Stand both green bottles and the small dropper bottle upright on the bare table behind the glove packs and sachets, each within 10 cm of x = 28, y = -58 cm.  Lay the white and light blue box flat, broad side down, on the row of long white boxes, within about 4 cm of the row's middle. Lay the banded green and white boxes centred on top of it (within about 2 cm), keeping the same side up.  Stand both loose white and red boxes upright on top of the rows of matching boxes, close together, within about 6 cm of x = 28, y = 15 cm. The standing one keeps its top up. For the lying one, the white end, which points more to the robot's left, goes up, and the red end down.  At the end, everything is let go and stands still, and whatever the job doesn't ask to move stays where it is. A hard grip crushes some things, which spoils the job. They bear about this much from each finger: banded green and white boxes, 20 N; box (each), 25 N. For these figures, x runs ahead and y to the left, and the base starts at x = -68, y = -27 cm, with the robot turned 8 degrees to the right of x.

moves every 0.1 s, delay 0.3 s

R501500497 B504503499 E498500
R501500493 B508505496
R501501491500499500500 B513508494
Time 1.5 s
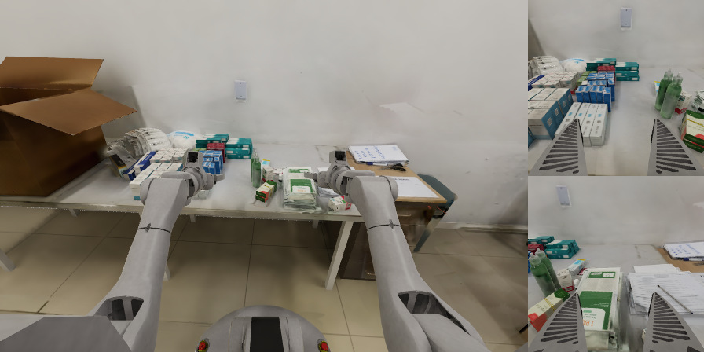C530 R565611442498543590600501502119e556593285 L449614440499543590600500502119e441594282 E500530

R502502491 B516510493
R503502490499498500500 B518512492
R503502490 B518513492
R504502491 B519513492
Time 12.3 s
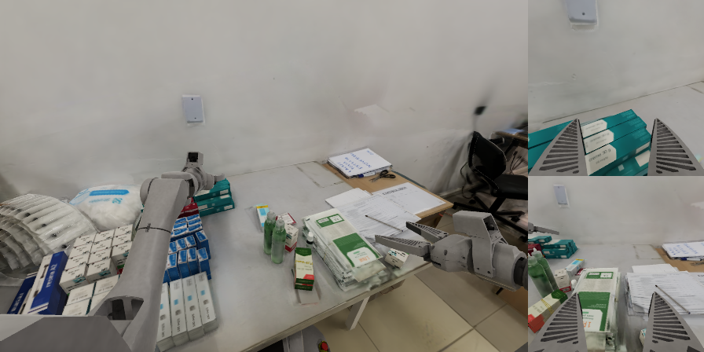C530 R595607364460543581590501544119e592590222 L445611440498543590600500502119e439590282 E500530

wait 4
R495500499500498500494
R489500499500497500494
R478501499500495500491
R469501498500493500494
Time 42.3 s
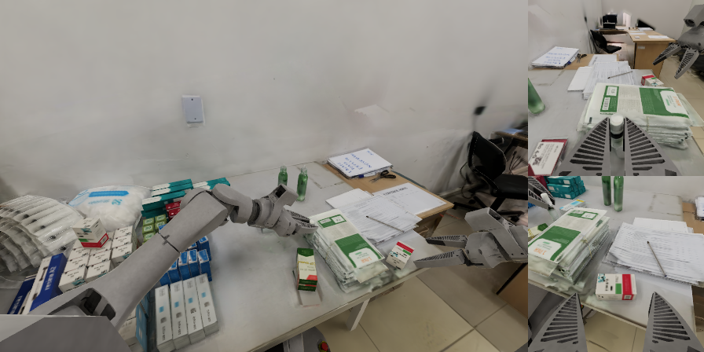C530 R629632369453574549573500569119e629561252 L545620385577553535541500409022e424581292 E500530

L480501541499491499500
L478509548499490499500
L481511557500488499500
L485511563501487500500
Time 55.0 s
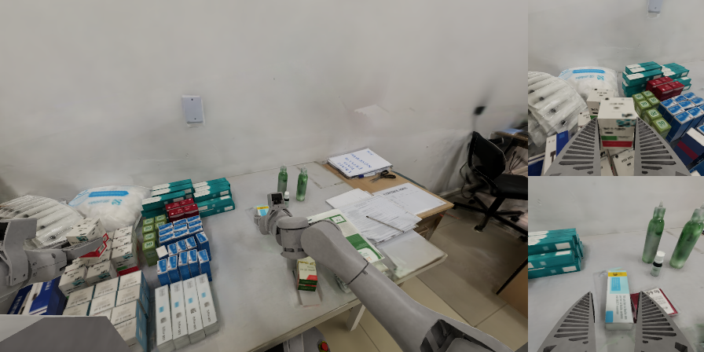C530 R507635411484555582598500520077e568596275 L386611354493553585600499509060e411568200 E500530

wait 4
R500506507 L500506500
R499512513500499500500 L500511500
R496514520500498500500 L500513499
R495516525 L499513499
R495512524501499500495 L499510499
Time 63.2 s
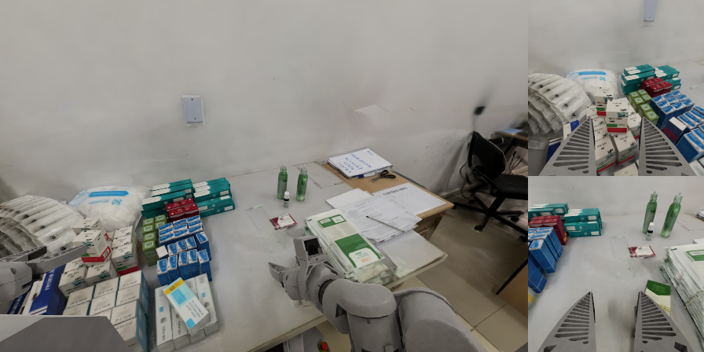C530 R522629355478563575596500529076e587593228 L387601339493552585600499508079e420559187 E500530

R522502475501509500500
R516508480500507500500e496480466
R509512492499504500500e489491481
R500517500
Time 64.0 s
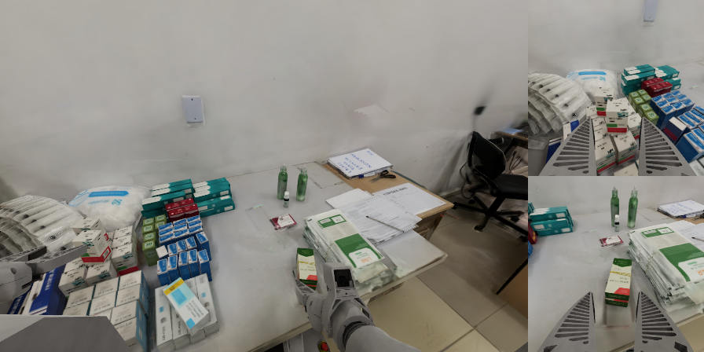C530 R537632343493562579600500509076e586583205 L387601339493552585600499508079e420559187 E500530

hold
R500509500
R500518500
R500524505500499500500
R500526510
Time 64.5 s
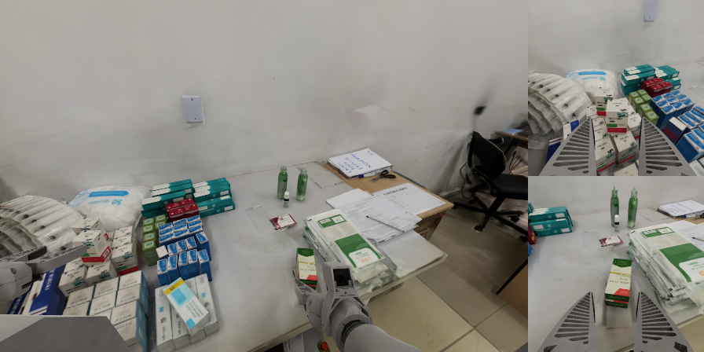C530 R537632343493561579600500509076e585583205 L387601339493552585600499508079e420559187 E500530

R500521514500499500495
R500517516501500500495
R500511513501500500495e492508508
R499506510500500500495e492506506
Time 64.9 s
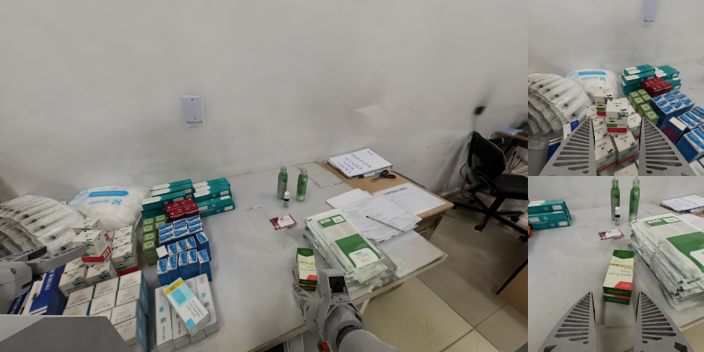C530 R537641345492562578600500510076e586584207 L387601339493552585600499508079e419559187 E500530

R500503506500501500495
R501501504500501500495
R501501501500500500495
hold
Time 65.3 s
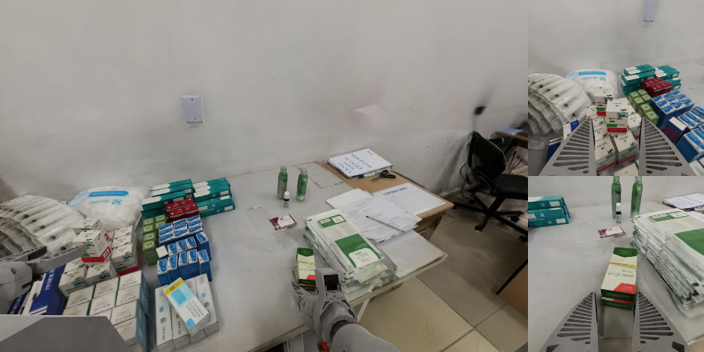C530 R536647350492561579599500510066e584586210 L387601339493552585600499508079e419559187 E500530

hold
hold
R501500500500500500495
R501500500500500500495
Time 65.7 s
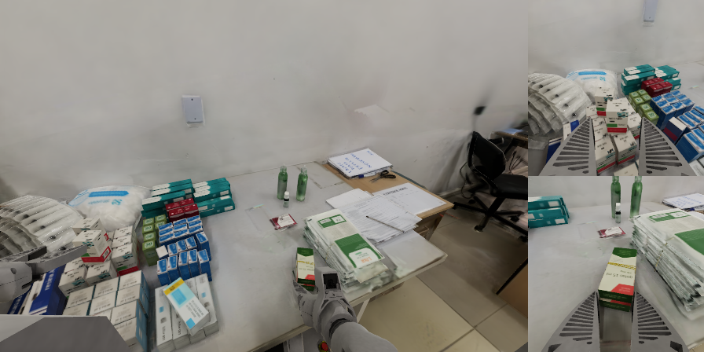C530 R536647351492561579599500510060e584587211 L387601339493552585600499508079e419559187 E500530

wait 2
R500500500500500500495
R500500500500500500495
R499495499500500500495
R497490499500500500507
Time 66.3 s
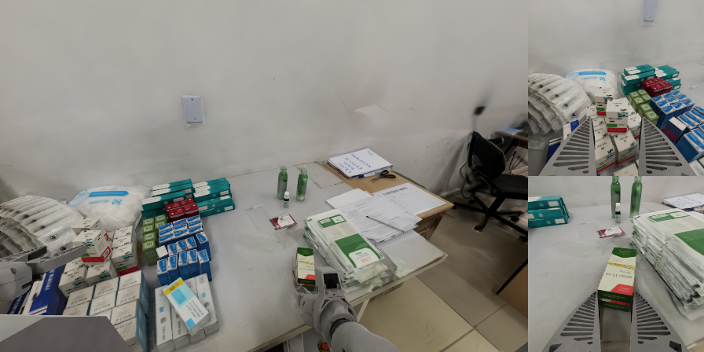C530 R536647351492561579599500510057e584587211 L387601339493552585600499508079e419559187 E500530

R494480498
R491473497
R480469495500495500500
R471470493500490500500
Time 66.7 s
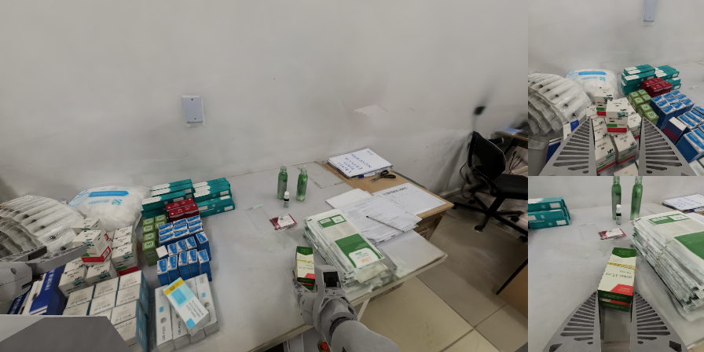C530 R536644351492561579599500510056e583587211 L387601339493552585600499508079e420559187 E500530

R462473490501483500500
R456477487501478500500
R454482485501475499500
R455484486501474499500
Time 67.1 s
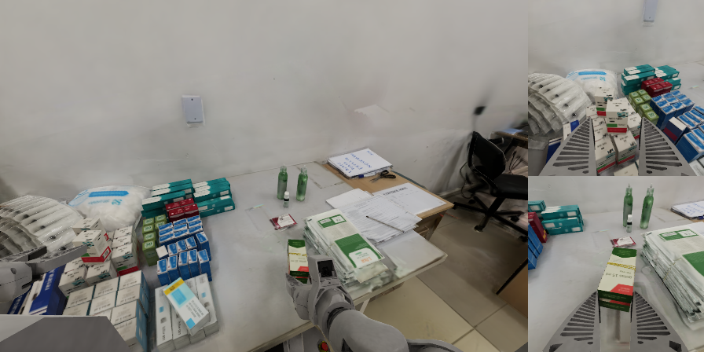C530 R527633348484561577598501520056e583588213 L387601339493552585600499508079e419559187 E500530

R456484486501473499500
R457483486502473499500
R459482485502473499500
R459482483502473499500
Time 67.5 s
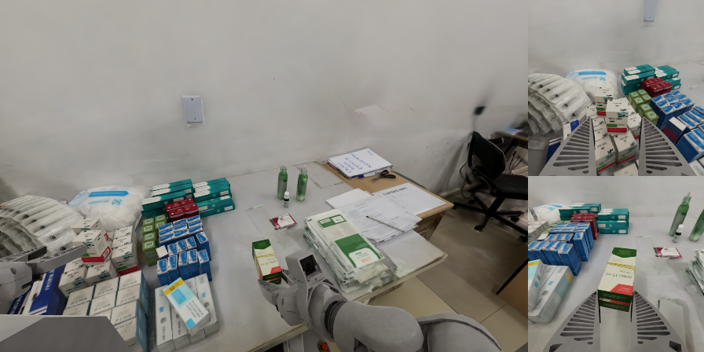C530 R509628341460561568587502549056e592589222 L387601339493552585600499508079e419559187 E500530

R462481483502474499500
R465481482502475499500
R467486484502479499500e508492559
R467492486502483499500e501493552
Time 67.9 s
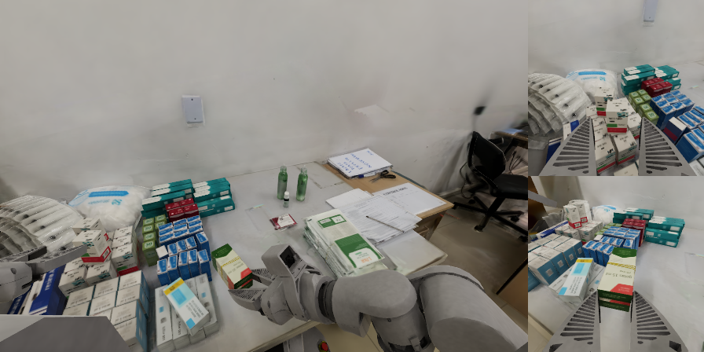C530 R490621333437561548562502579056e601590242 L387601339493552585600499508079e419559187 E500530

R470500494503491499500
R471507497502497500500
R476509496
R482508498e491503508
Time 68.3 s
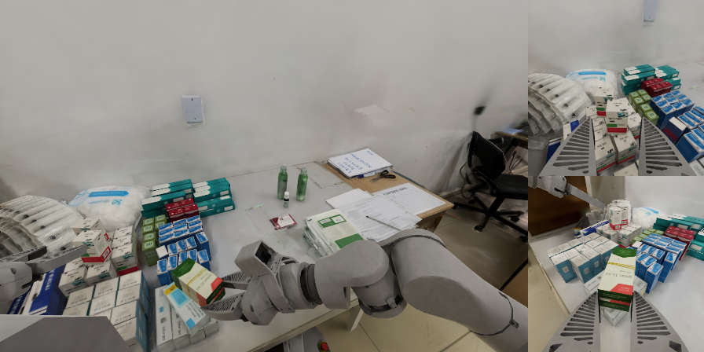C530 R474617322425561525533502594056e603588263 L387601339493552585600499508079e419559187 E500530

R491504500e497500508
R497499504
R500499502
hold
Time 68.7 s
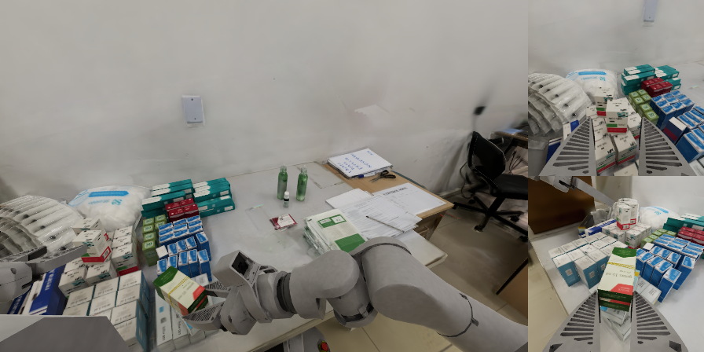C530 R465621320425561524531501595056e598590267 L387601339493552585600499508079e419559187 E500530

hold
R500505501
R499511501
R500515500
R501514500
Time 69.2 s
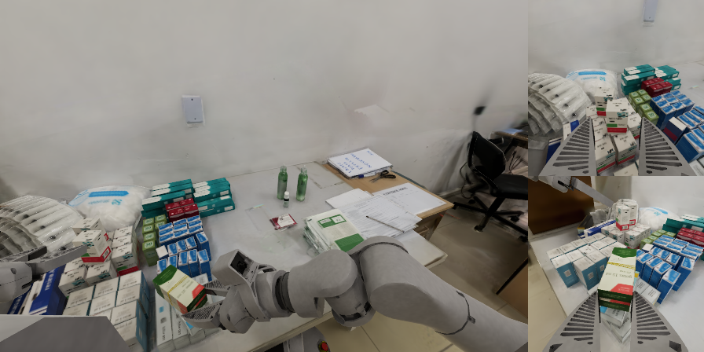C530 R465621321424561524531501595056e598590267 L387601339493552585600499508079e419559187 E500530

R501510499
R501507499
R500504498e504497504
R500503498e503497504
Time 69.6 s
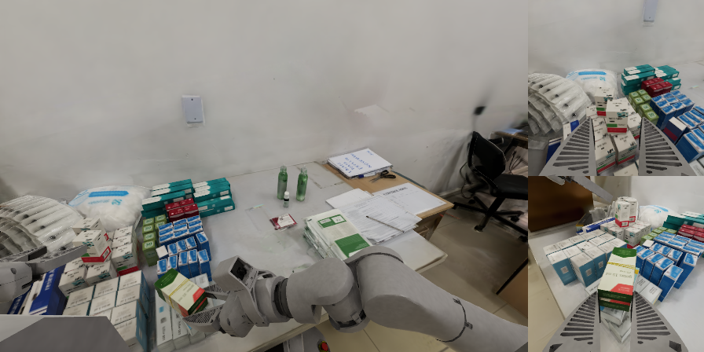C530 R465626321424561525532500595056e600589266 L387601339493552585600499508079e419559187 E500530

R501501502501500499524
R501501501501500499524
R504496499500500500514
R508491497
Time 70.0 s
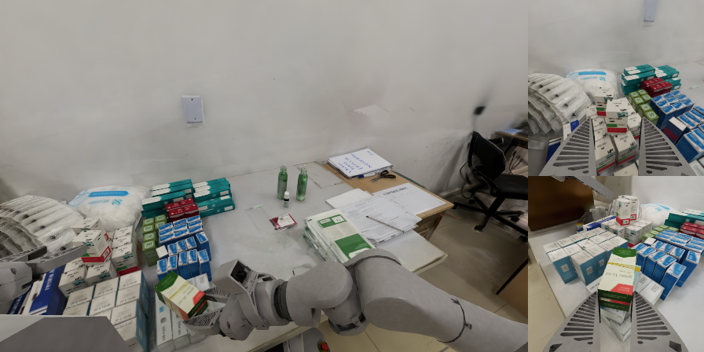C530 R465627320424561524531501595060e601588267 L387601339493552585600499508079e419559187 E500530

R516483494
R521477491
R524475490
R525475489
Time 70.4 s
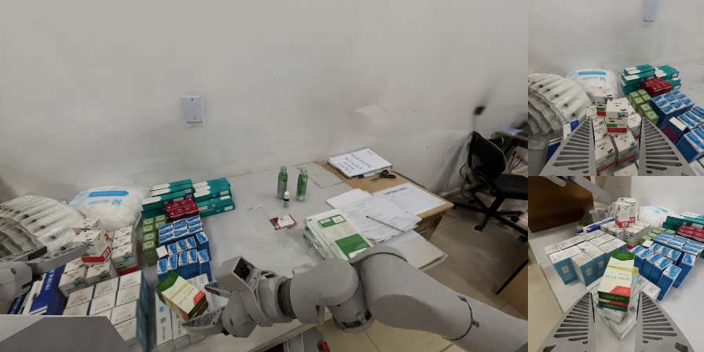C530 R467623320424560525531500595078e603587267 L387601339493552585600499508079e419559187 E500530

R520481491e519484504
R515488492e517484507
R509492500
R504498501
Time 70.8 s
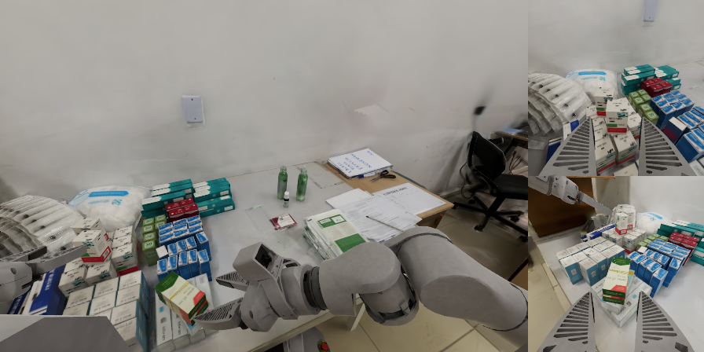C530 R475613318424560525531501595078e608584266 L387601339493552585600499508079e419559187 E500530

hold
hold
hold
hold
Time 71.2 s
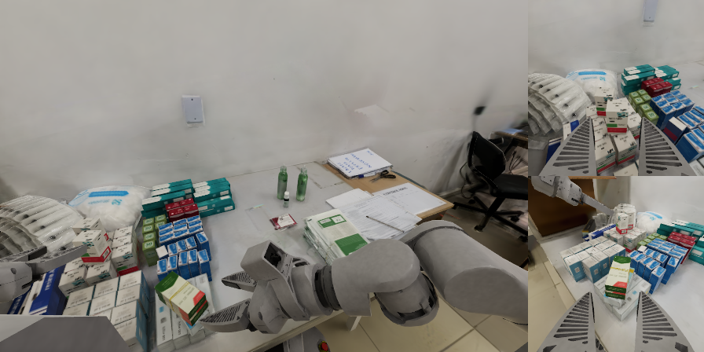C530 R478610316425561524531501595078e613579267 L387601339493552585600499508079e419559187 E500530

hold
hold
hold
hold
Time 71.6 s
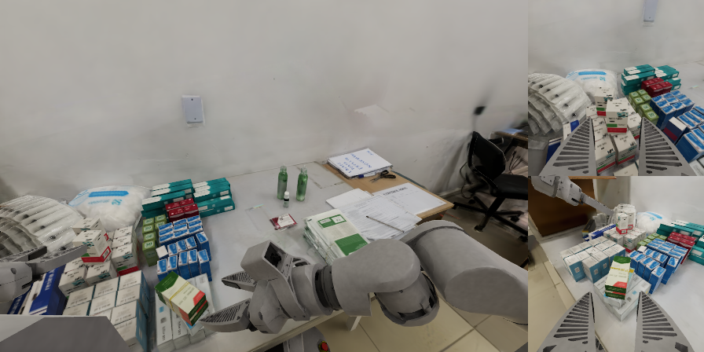C530 R478610316425561524531501595078e613579267 L387601339493552585600499508079e419559187 E500530

hold
hold
hold
hold
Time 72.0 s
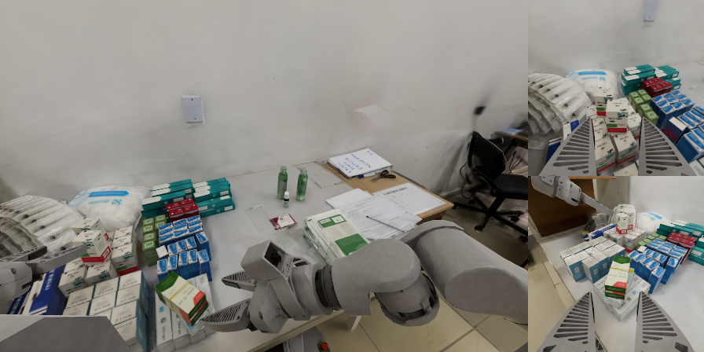C530 R478610316425561525531501595078e613579267 L387601339493552585600499508079e419559187 E500530

hold
hold
hold
hold
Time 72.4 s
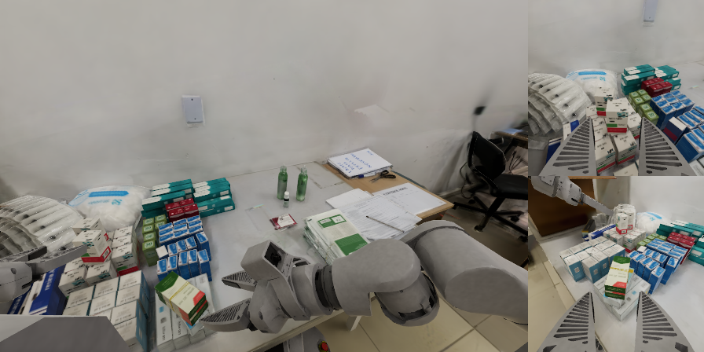C530 R478610316425561525531501595078e613579267 L387601339493552585600499508079e419559187 E500530

done
